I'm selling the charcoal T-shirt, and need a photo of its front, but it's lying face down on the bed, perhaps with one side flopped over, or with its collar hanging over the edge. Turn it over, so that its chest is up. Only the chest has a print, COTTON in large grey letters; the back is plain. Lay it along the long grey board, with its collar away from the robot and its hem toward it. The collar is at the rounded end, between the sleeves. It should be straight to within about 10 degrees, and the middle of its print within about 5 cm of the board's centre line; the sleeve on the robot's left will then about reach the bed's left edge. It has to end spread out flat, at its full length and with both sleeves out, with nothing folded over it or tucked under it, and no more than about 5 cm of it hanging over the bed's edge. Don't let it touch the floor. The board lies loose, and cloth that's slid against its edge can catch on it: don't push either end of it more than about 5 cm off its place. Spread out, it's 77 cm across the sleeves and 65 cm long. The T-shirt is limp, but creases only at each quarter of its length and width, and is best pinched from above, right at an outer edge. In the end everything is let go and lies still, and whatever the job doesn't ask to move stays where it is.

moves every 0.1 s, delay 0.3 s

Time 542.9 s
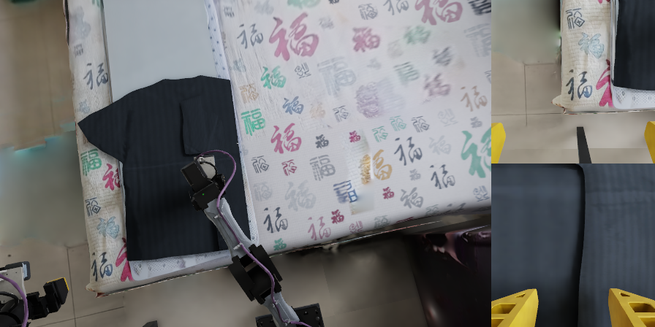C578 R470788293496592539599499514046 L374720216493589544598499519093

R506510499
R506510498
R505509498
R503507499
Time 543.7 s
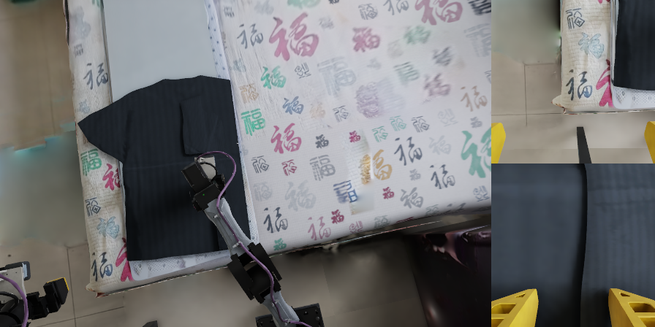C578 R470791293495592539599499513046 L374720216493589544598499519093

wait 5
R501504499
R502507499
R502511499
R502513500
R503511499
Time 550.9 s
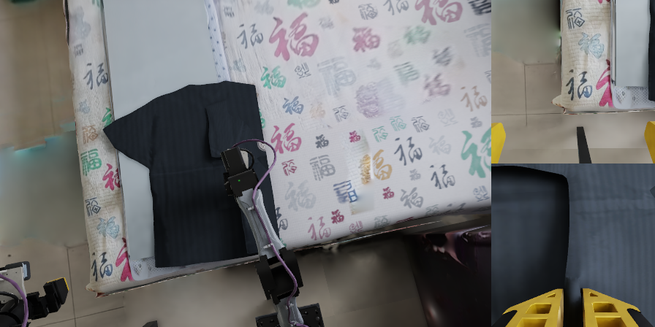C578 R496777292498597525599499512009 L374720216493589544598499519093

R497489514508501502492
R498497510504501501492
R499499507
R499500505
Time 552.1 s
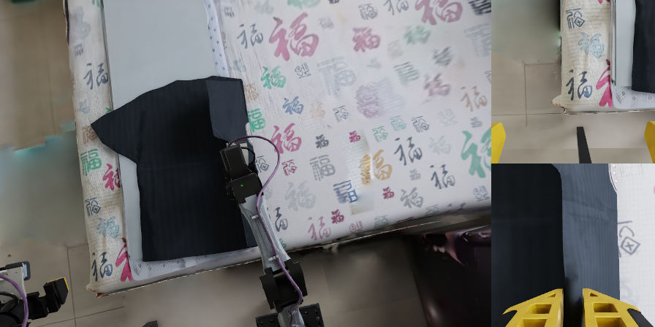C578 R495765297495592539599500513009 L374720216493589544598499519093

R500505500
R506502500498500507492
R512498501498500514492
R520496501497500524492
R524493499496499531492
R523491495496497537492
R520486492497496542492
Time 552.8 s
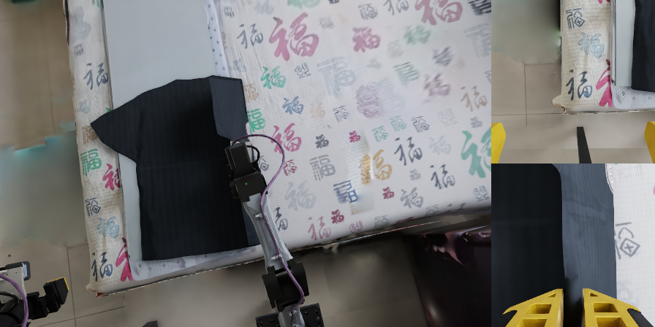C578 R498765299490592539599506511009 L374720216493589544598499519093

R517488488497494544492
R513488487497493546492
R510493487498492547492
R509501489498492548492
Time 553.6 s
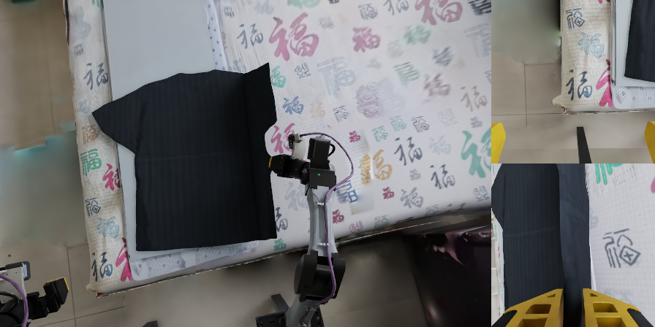C578 R522765304434566537571570503009 L374720216493589544598499519093

R498496492501494536492
R497494491500495532492
R494491489499495525492
R492489489498496519492
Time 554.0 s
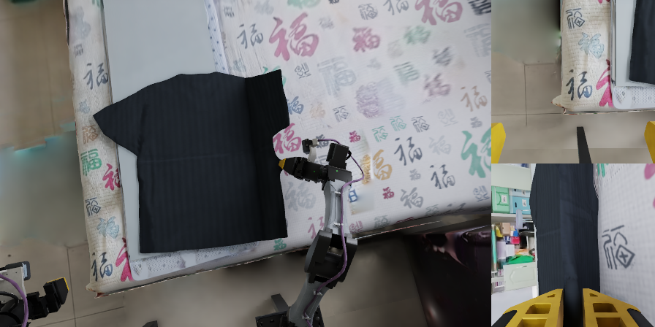C578 R530774304416541534545590501009 L374720216493589544598499519093

R492488488498497515492
R492489488497498513492
R493491488497498512492
R493492488497498511492
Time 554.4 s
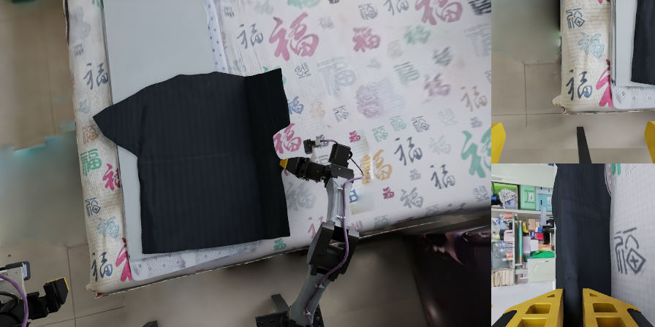C578 R530775305410528532531595504009 L374720216493589544598499519093

R494493489496498510492
R495495490496498509492
R496497492497499507492
R498500496498500504492
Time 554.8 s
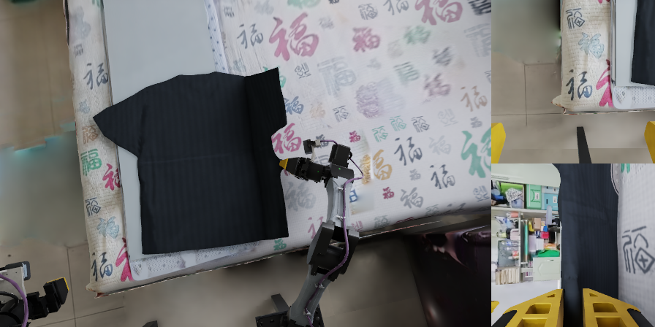C578 R529773304408525532527596504009 L374720216493589544598499519093

R499502498
hold
hold
R501500502
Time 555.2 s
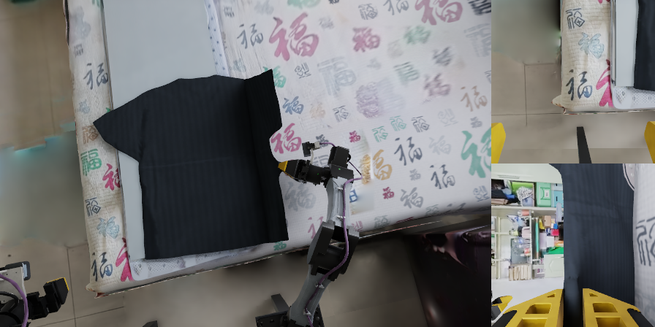C578 R528772302406519530521598502009 L374720216493589544598499519093

R501500502
R501500502
hold
hold
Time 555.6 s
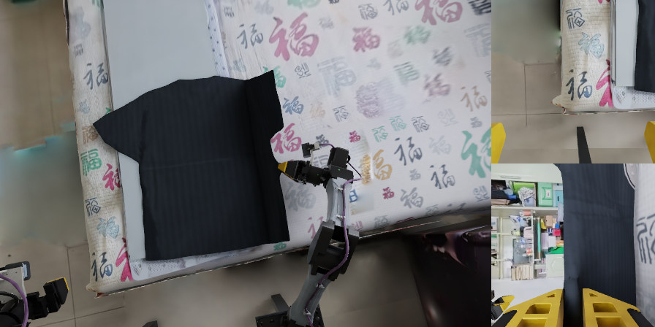C578 R528772301406519530520598501009 L374720216493589544598499519093

hold
hold
hold
R500500500500500499520
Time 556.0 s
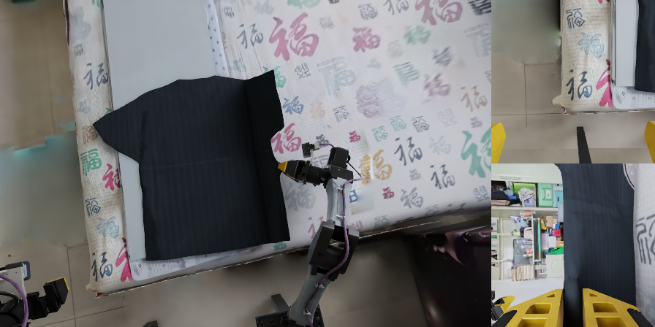C578 R528773301406519530520598501009 L374720216493589544598499519093

R500499500500500499520
R500499500500500499516
hold
hold
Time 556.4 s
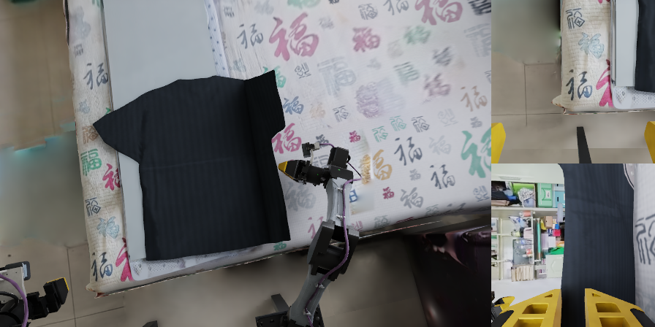C578 R528773302406519530520598501020 L374720216493589544598499519093

hold
R507506500501500495500
R515514500502500490500
R524522500502499483500
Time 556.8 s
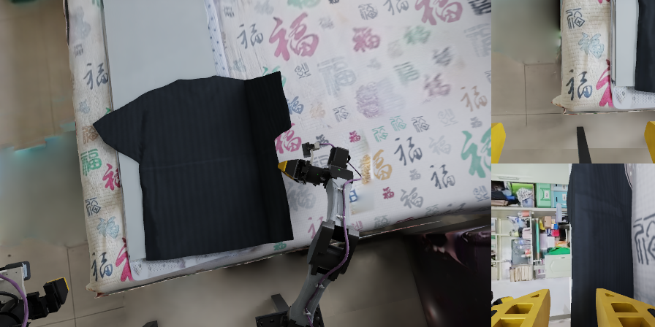C578 R528773302407520530521598501028 L374720216493589544598499519093

R531529499502499478500
R533534496500499474500
R533537491498499472500
R524516486500493468507
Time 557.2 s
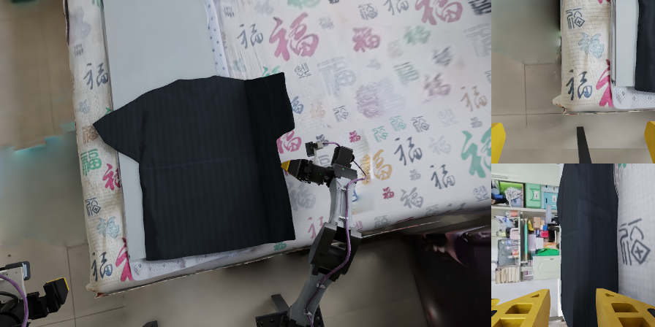C578 R531774302409526531528596504028 L374720216493589544598499519093

R517493482503487464507
R501471474506480462512
R491452469509475461508
R469447461511470465507
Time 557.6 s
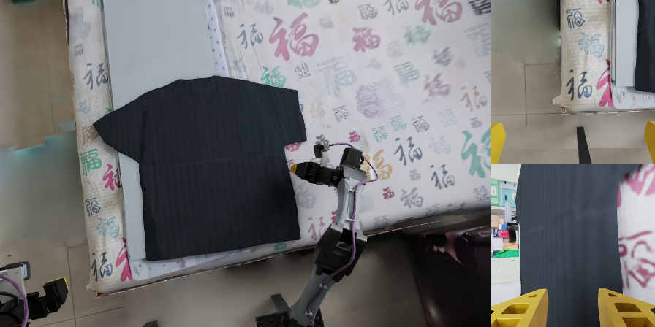C578 R542783301420551531555583506033 L374720216493589544598499519093

R454455453510466468500
R442475444508465473500
R440488442507464476500
R439495444508464478500
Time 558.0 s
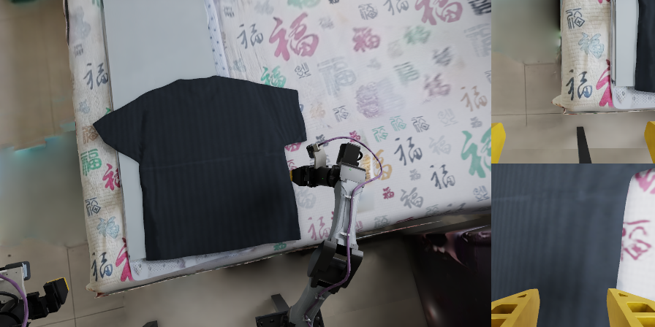C578 R539770294437574524577557529044 L374720216493589544598499519093

R440493450511464479500
R441494454513465482500
R443496457515466484500
R446503459515467487500
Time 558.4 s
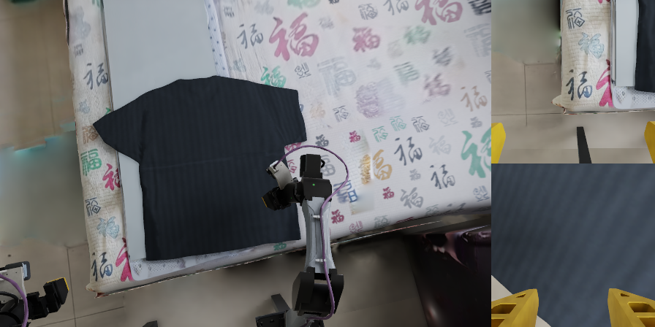C578 R517765275448585507571538560045 L374720216493589544598499519093

R448509461514467490500
R448513464514468492500
R448516465514468494500
R447516465514468496500
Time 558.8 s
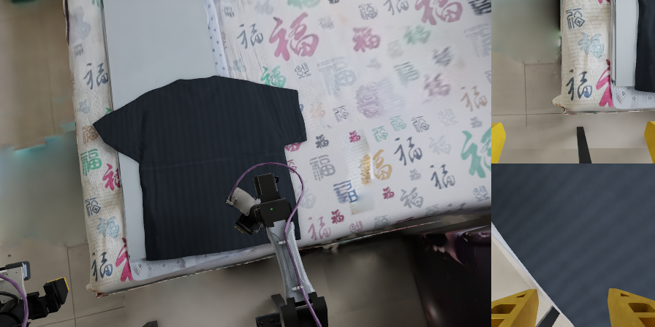C578 R496765258458591499547523585045 L374720216493589544598499519093

R446515466514468497500
R445515467514468498500
R444516467514468498500
R463512481511478498500
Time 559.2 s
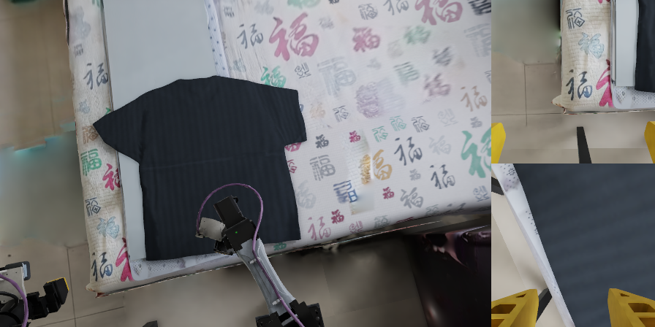C578 R479772242465593492516514598045 L374720216493589544598499519093

R483510494507488498500
R498510505504496497500
R503510508502499497500
R503510506502499497500
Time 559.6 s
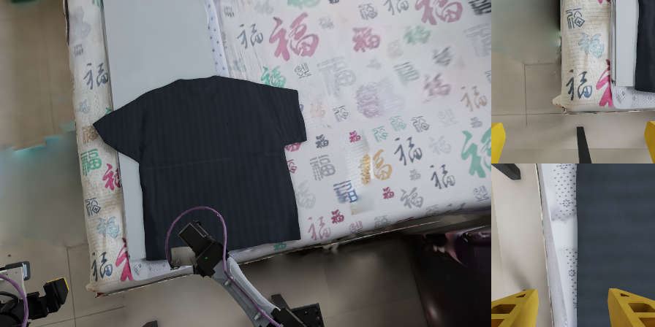C578 R463774230466594492485503599045 L374720216493589544598499519093

R502510505501499497500
R502508503
R501505502
hold
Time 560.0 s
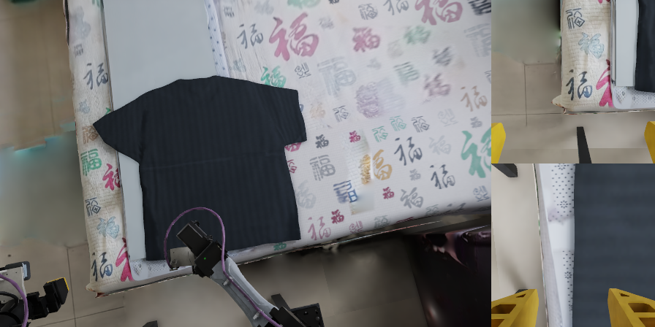C578 R462775231467594493484501599045 L374720216493589544598499519093

hold
hold
hold
R496515499
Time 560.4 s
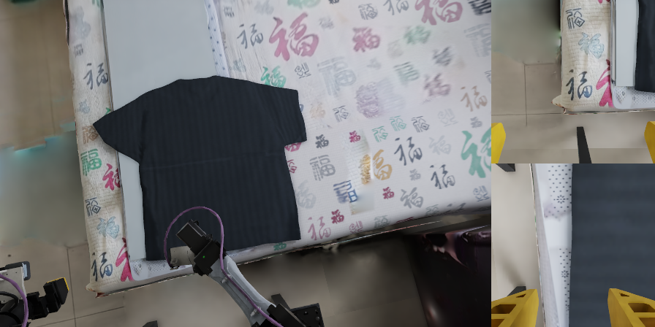C578 R463777231469595494483501599045 L374720216493589544598499519093

R493531498
R492540497
R492540497
R490529499
R489522500502501503500
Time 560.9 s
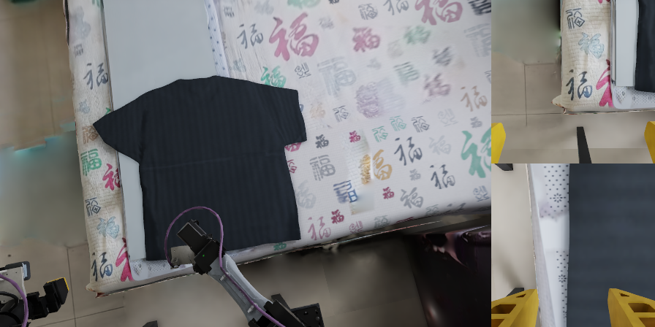C578 R463782232470595493483502599045 L374720216493589544598499519093

R490512500502501503500
R493506500
R494504498
R496504497
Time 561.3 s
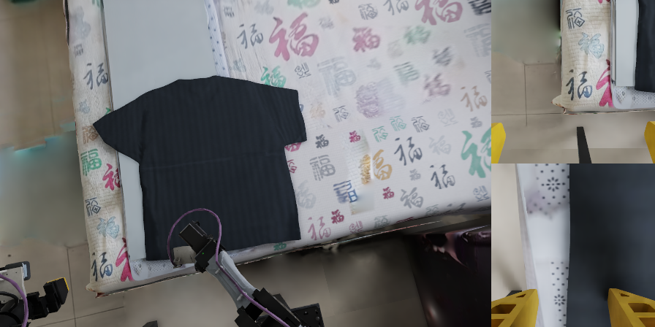C578 R462792231471595493483502598045 L374720216493589544598499519093

R497504496
R498504495
R498504495
R499503495
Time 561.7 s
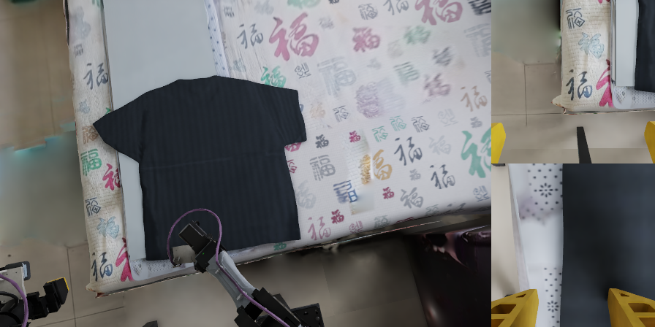C578 R461793232468595495483500598045 L374720216493589544598499519093

R500503495
R500502495
R501502496
R501502496
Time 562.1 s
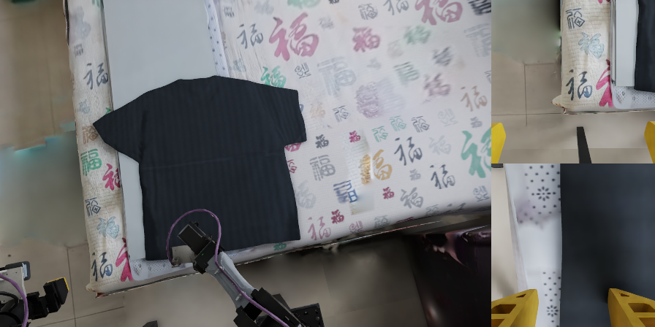C578 R460793232468595496484499599045 L374720216493589544598499519093

R501502496
R501501496
R501501497
R501501497
R501501498
R501501498
R501500498
R501500498
R501500498
R501500498
R501500498
R501500498
R501500498
R501500498
R501497497
R501494495
R502494493
R502495490
R503498491
R503501492
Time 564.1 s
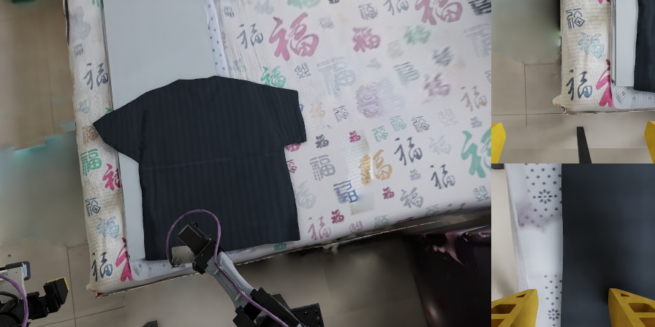C578 R460793232468595495484499599045 L374720216493589544598499519093

R503501493499501499460
R503500493499501499460
R506501491498501498476
R508502496500502496491
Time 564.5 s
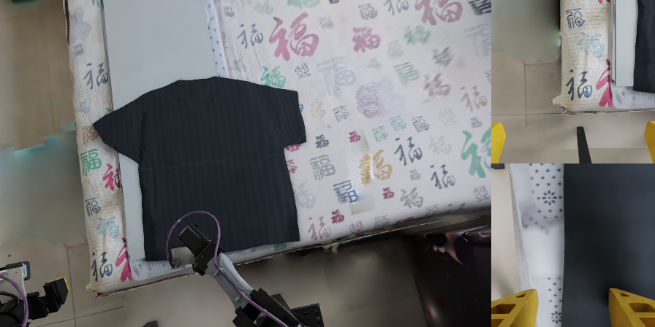C578 R459794231467594496483498599035 L374720216493589544598499519093

R508502497500502496492
R507500499501501496492
R507500500501501497492
R507499500501501497492
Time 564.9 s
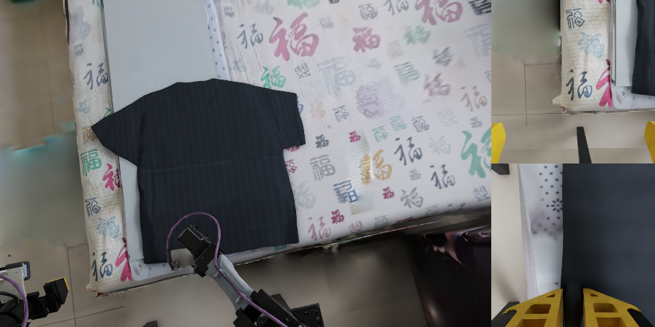C578 R459794229465594494483500599009 L374720216493589544598499519093

R507499500501501497492
R506499501501501497492
R506499502502501497492
R506498502502501497492
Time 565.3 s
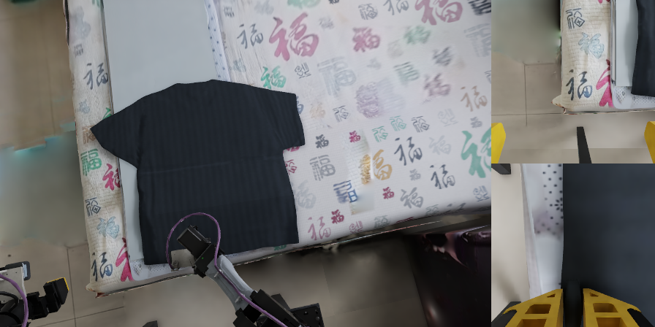C578 R459794229466594493483501599009 L374720216493589544598499519093

R505499502502501497492
R505498502502501497492
R504498502
R504498502
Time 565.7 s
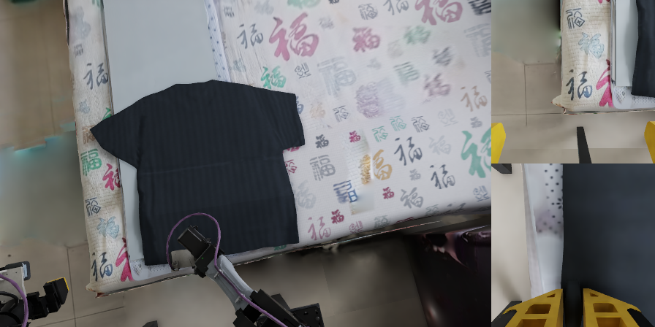C578 R459794228466594493483501599009 L374720216493589544598499519093

R503498503
R502498503
R501498503
R499497504
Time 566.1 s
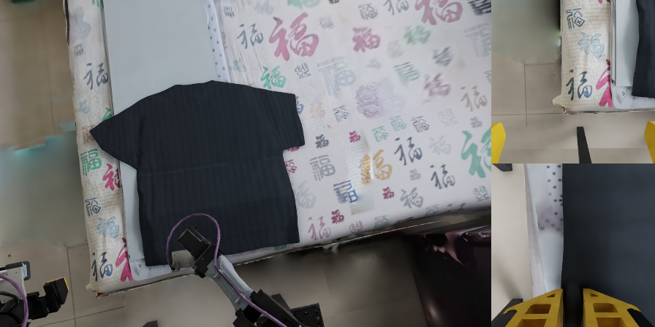C578 R460794228467594493483502599009 L374720216493589544598499519093

R498498504
R498498504
R497497504
R497498503
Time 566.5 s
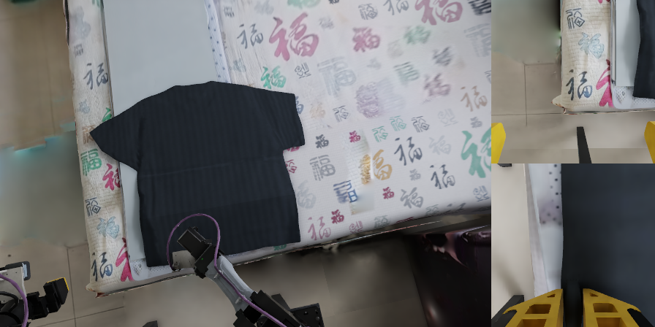C578 R461794228469595493483502599009 L374720216493589544598499519093

R492493505501503502492
R486489506500506502492
R476487509500510502492
R466485513500515502492
R455488520499520504492
R449494525498524504492
R448500526496526504492
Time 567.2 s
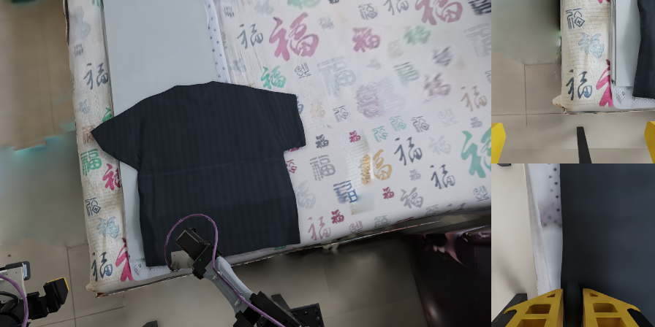C578 R459792228471596494487502599009 L374720216493589544598499519093

R448502527496527504492
R450501528495527505492
R452501530495528506492
R456502532490528507492
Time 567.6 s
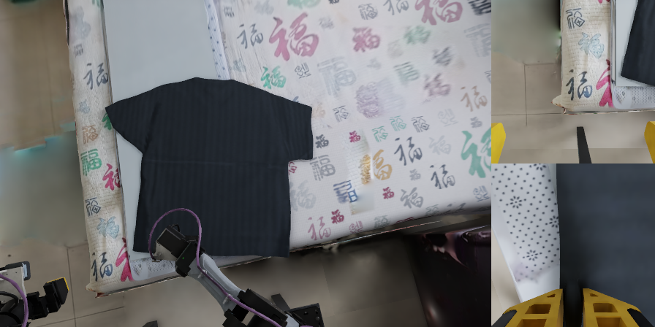C578 R447790234471596501506501600009 L374720216493589544598499519093

R458503533486528509492
R461503534482527511492
R464503535480527513492
R469503537479527515492
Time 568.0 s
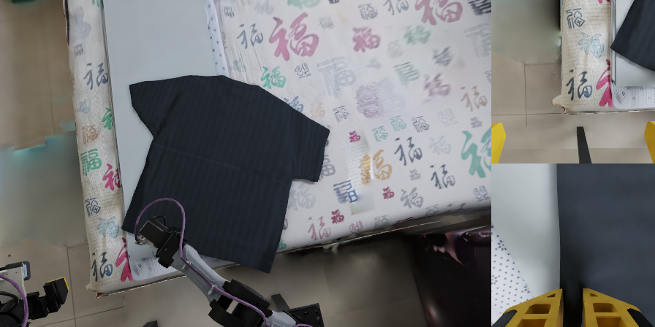C578 R435789242470595505530504595009 L374720216493589544598499519093

R472503537479527517492
R474503536479526518492 L517515503497501498493
R474502537480525519492 L535531506495502497493
R476501540482524521492 L549544508493502495489
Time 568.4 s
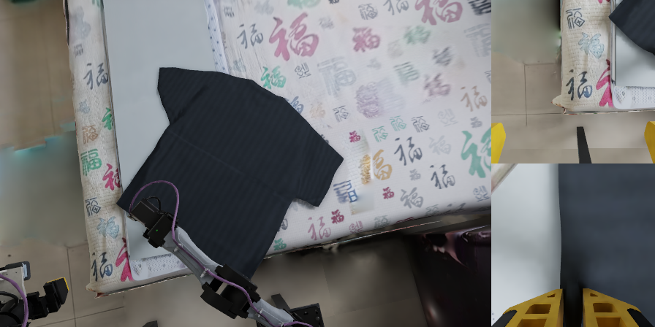C578 R426789254464593502553518583009 L374720216493589544598499519093

R479501542483524522492 L550543509494499496492
R482500544484524524492 L545537511497496497489
R482498549486524526492 L544537513498495497492
R484496553490524526492 L545539514498495496489
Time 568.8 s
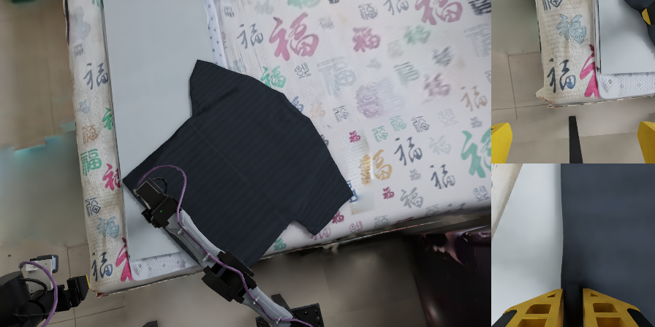C578 R424790266455589499569536563009 L386732218501594535599495512082

R485494556493523525492 L545542515497495496492
R488492557497523523492 L547546517495495496489
R491492558499523521492 L547548517494495496493
R495493555501521519492 L548548517494496495489
